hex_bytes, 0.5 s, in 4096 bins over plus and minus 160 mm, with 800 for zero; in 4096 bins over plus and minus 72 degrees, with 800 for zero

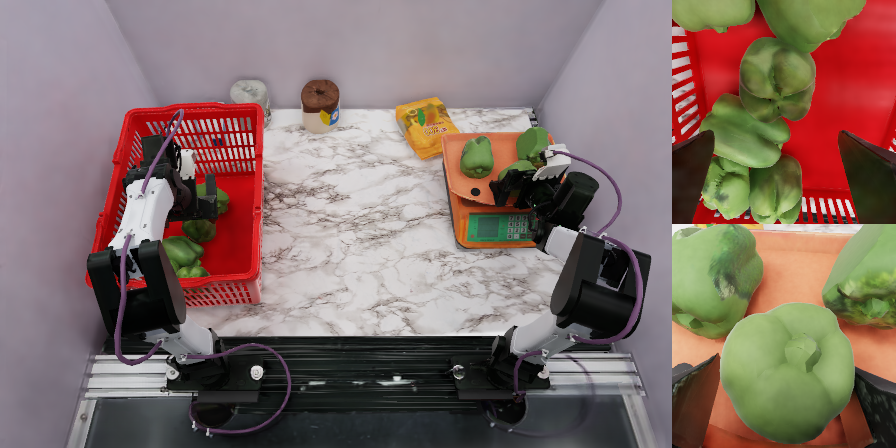R 424 823 581, -20 27 94, 98 6 19, 90. L -341 839 485, -8 92 39, 99 3 12, 100. Camera 959, 0 87 49, 100 0 0

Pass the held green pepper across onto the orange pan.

8018058008057FE806096800800800800800800074
